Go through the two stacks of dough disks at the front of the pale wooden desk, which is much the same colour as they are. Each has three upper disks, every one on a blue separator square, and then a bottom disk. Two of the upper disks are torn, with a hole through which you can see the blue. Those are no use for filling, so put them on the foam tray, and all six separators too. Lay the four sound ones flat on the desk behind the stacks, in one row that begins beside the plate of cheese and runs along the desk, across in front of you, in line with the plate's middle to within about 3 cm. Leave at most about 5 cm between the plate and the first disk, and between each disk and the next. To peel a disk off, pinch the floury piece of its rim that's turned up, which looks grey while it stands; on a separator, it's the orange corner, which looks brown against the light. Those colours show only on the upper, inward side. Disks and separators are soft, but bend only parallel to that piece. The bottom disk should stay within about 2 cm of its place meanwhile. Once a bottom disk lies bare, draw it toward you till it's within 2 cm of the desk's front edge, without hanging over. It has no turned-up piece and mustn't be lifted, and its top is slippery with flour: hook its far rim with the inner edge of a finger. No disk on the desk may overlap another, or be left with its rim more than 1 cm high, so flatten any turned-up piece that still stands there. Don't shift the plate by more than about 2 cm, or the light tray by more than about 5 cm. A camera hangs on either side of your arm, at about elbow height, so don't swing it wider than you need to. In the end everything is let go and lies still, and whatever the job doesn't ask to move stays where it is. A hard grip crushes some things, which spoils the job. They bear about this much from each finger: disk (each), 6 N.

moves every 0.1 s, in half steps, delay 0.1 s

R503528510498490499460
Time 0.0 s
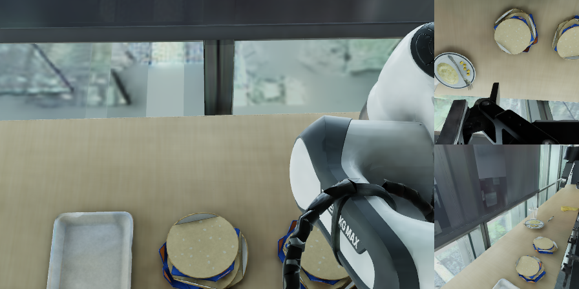C557 R546703365497598518401500487089e548598242

R505556519496482499460
R509580530496474499460
R511594537493470499464
R510600542494468501473
R510596546494468501482
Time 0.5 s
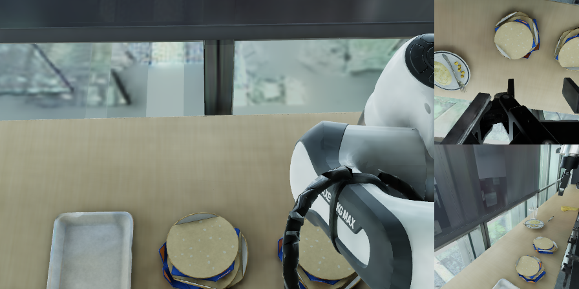C557 R548713367497599515403501476053e548597250

R509594550494468501491
R509590553496468499500
R510590554496468499500
R510592554496466499500
R512592556494466498500
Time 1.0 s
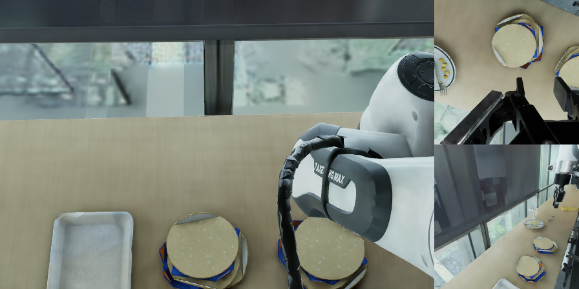C557 R549731372495599510409500458039e548598269

R512592556495468496500
R514594557495468496500
R512596556497468498500
R512596556497468498500
R512596556498468496500
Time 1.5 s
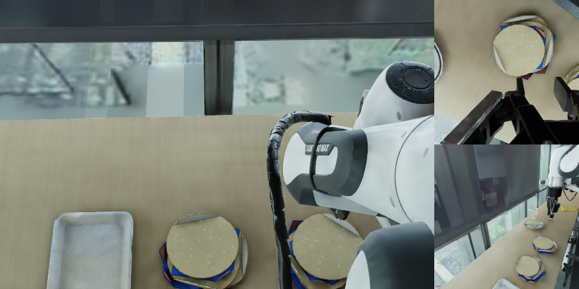C557 R551748378496600504419499441039e546604288

R511596557498468496500
R510590554497470498500
R510568546498476499500
R509558543500480500500
R509548540501482498500
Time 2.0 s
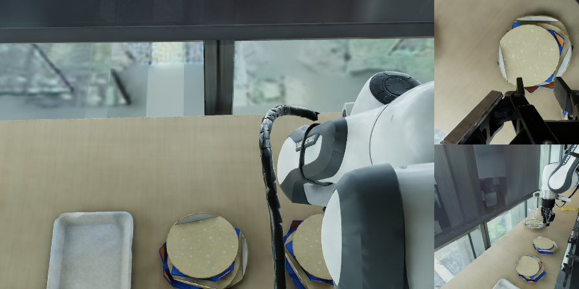C557 R553764383498600500431499428039e545614304

R509542537503484500500
R508536532503484500500
R508532529503486500500
R507526526501488498500
R507522526501490498500
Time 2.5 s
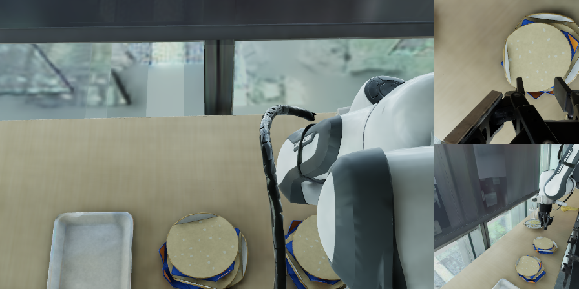C557 R553771386499600499436499423039e545619310

R509520525501490498500
R507520523503490500500
R508518522503490500500
R507514521503492500500
R506508518503492500500
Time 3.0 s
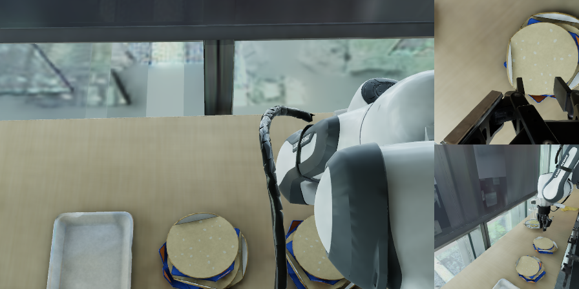C557 R554774388500600499439499420039e545622313

R505504517503494500500
R505500517503494500500
R506500515
R504500514
R504500511
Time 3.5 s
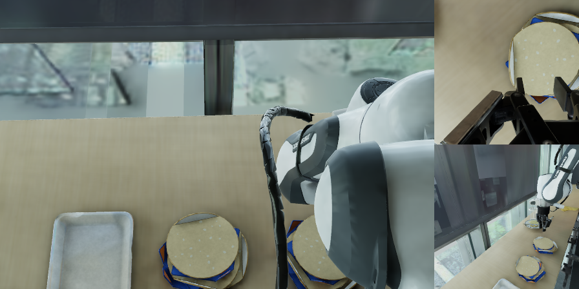C557 R554775389500600499441499419039e546623314

R504502508
R502502504
hold
hold
hold
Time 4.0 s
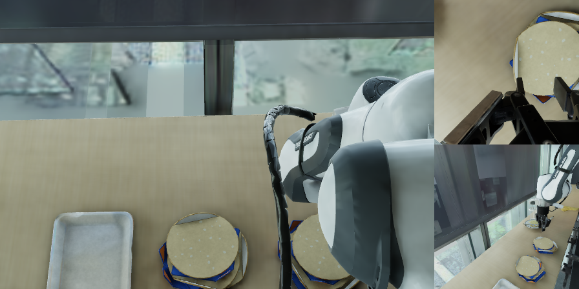C557 R554775390500600500442500418039e546624315

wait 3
R503524505
R508544509
R510558513500502500500
R508550512
R507546513
R504538514
R504534514
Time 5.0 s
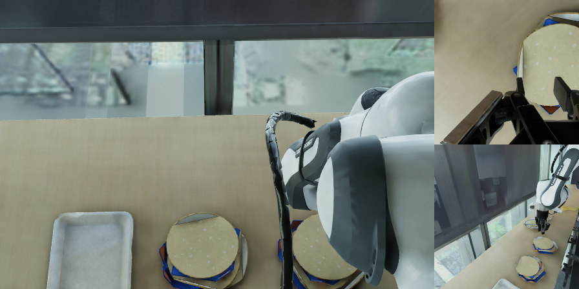C557 R556783391500600500442500419039e547629319

R503530512
R503526510
R503524510
R503522510
R503522510
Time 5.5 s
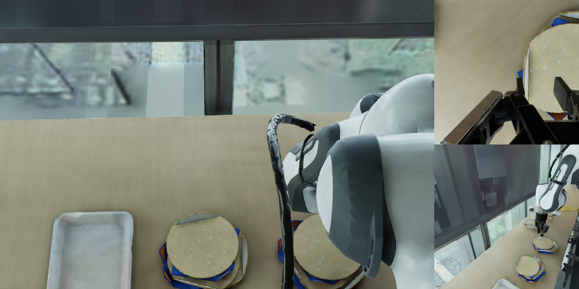C557 R557788393500600500442500419039e548633322

R502518507
R501512506
R500508503
R500504503
hold
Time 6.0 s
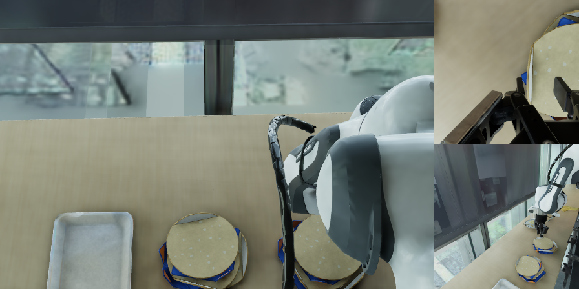C557 R557791393500600500442500419039e548635324

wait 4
R497508500
R496514502
R496520502
R498522503
R498522503
R499522504
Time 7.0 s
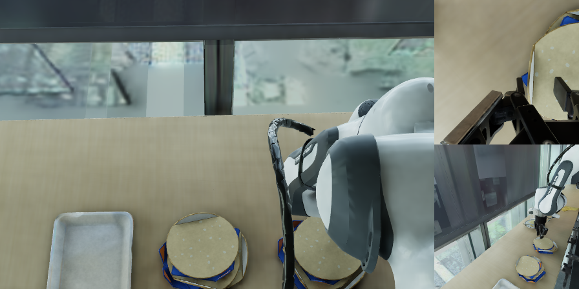C557 R557793394500600500442500419039e548637325

R499518504
R499510504
R500504503
hold
hold
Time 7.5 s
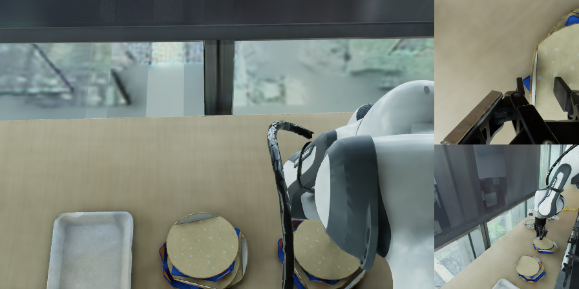C557 R557796394500600500442500419039e548639326

hold
hold
hold
R498500499500498500463
R498500499500498500463
R498500499500498500466
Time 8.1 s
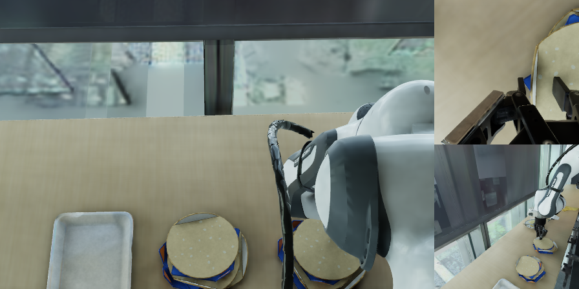C557 R557796394500600500442500419032e549639326

R500500500500500500476
R501500498500500500485
R501500498500500500494
hold
hold
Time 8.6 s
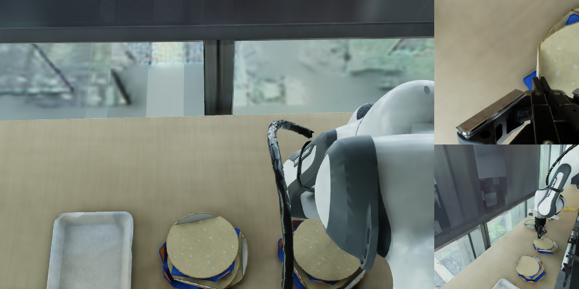C557 R556796394500600500442500419003e549639326

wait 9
R497482495
R492464491
R493464489
R493466489
R496472489
R496478489
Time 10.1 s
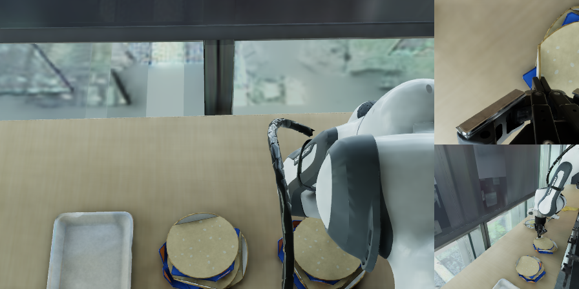C557 R556794394500600500442500419003e549638325

R497482490
R497484490
R498488493
R497494495
R498498496
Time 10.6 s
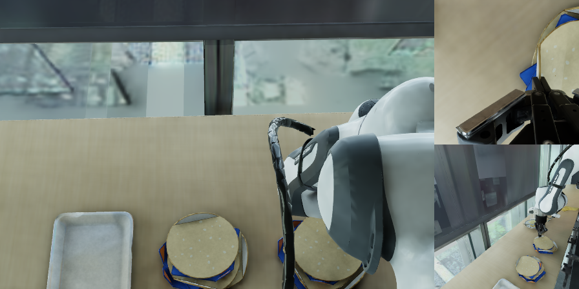C557 R556792393499600501442500419003e548636324

hold
hold
hold
R503502502
R503502502
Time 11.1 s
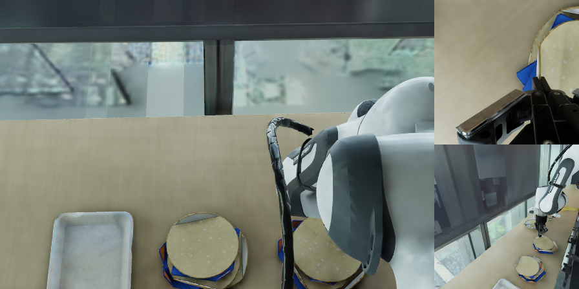C557 R555791393499600500442500418003e548635324

R503502502
R503502505
R503500505
R502500504
R502502504
R500502503
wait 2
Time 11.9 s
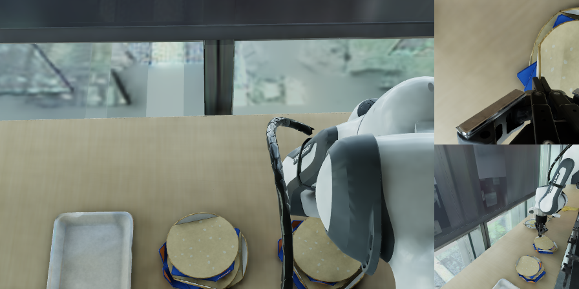C557 R556791393500600500442500419003e548635324

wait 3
R497484498
R495466493
R495468493
R496470492
R497478488
R500486484
